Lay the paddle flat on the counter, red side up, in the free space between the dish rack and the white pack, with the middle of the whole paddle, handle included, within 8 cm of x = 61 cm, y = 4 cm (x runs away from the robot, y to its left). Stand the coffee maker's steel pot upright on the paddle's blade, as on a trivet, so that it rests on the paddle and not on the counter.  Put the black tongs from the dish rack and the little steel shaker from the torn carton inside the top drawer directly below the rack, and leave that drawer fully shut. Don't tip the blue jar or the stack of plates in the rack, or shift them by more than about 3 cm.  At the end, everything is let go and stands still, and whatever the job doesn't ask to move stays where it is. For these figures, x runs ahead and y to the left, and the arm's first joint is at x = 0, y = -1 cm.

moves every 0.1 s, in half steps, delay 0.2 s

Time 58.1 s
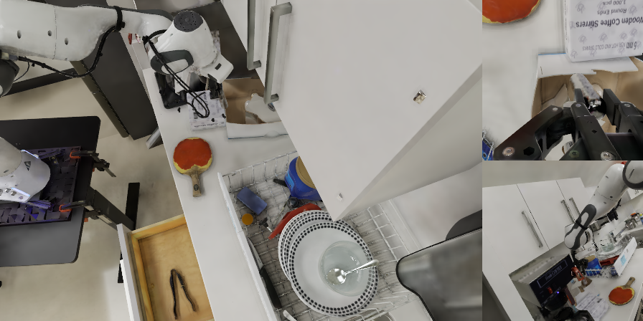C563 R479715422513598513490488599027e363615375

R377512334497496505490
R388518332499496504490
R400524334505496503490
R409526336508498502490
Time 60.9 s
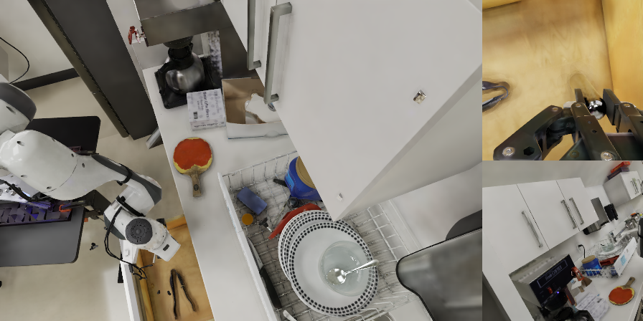C563 R430790315496599515489485598027e371631334

R504500491501500494490
R502498492501500494490
R498498491501500494523
R497498493501500494523
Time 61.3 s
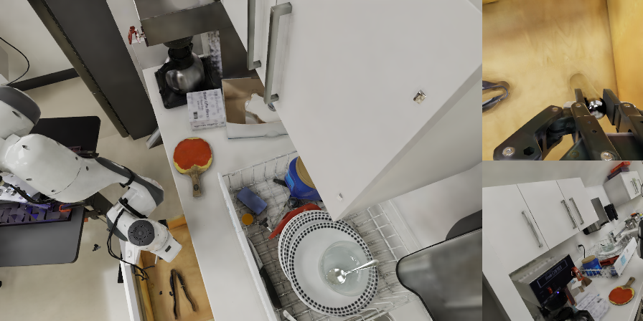C563 R431791314497599515489485598027e372633334

R497498493501500496523
R495498497500500498515
R494500501500500498505
R495500503
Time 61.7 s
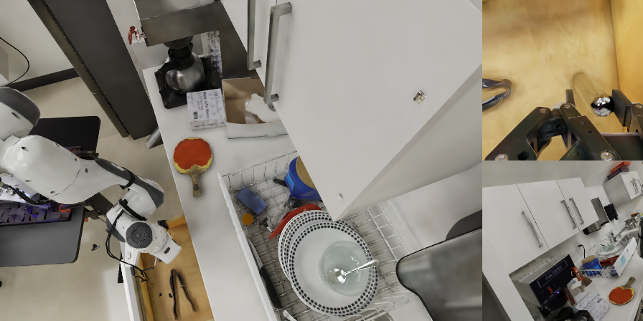C563 R431791313499599516489484598047e372633333

R495500503
R495498503
R496498501
R498496500
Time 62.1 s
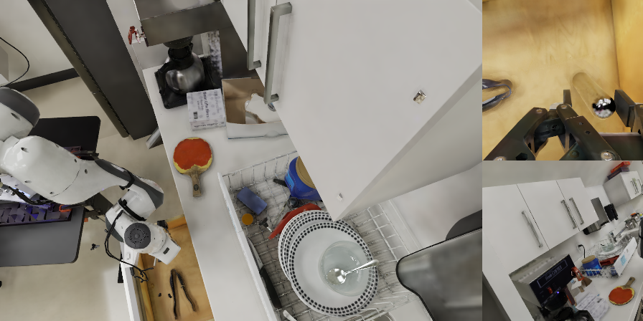C563 R431791313499599516489484598050e372633333

R498496500
R500496500
R500496500
R500496500
R500496500
R500496500
R500496500
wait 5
R498476502
R498452502
R491414496
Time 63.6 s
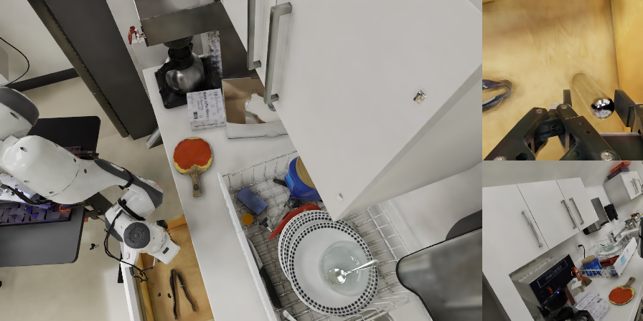C563 R431790313499599516489484598050e371631333

R479386492
R435382470508496500493
R394390447513492497493
R356412427518488493489
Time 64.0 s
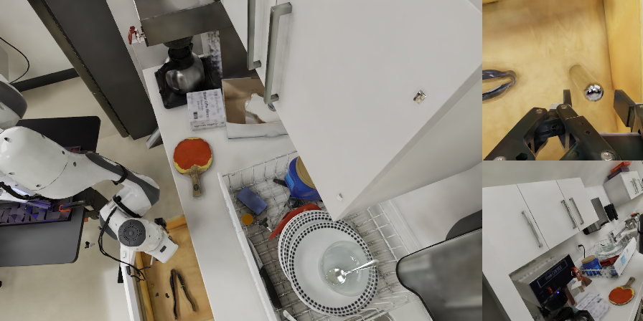C563 R431778312501599516488484598047e364624333

R337428419520488492493
R335450419525488487489
R342466422530490482494
R364506427541494472491
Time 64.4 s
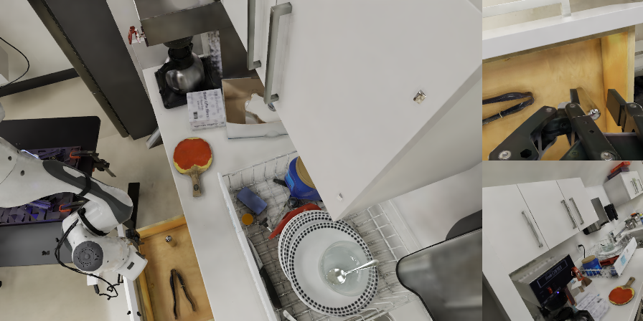C563 R412768300504597523483478596035e352614329

R385542425548498465495
R413582429551502462492
R439616428551504460500
R477644442541504468500
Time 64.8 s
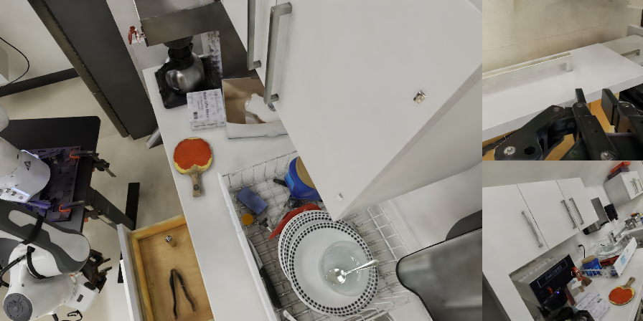C563 R384768288517588545476460588023e337615315

R501664455532502474500
R528666473520500484500
R544660487512500490500
R562622497507500495500
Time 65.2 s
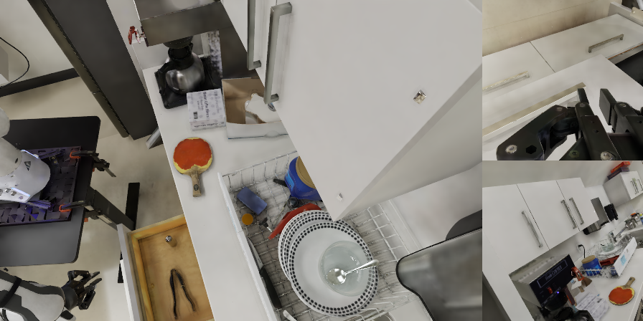C563 R377786282530576558472449581020e333631298

R572590499
R576556499
R575536501
R588528510
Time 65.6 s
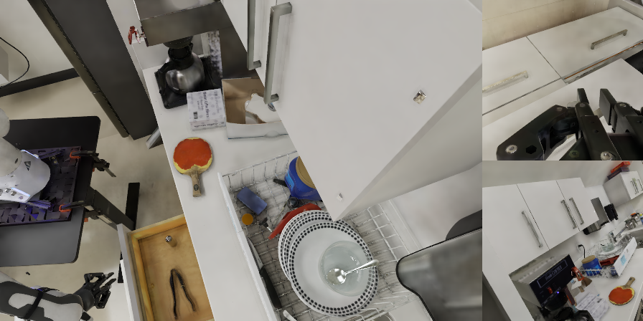C563 R384799284531573561470447579020e335645292

R598526518
R621526529501504506500
R647526539501504504500
R664526546501506504500
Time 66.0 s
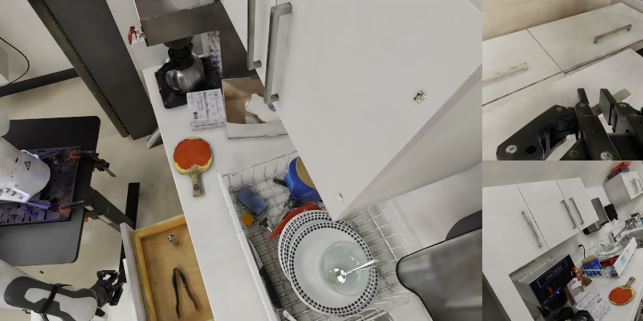C563 R396799287531573561468448579020e341647293

R672528548502506502500
R672528548502506502500
R668528547502506502500
R664528546503508505500
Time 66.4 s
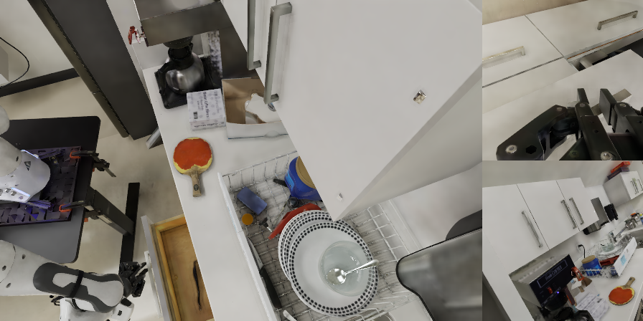C563 R417799295530574560468448579020e349651297

R660528545503508505500
R645528540504508503500
R632528535502506502500
R605528526502506502500
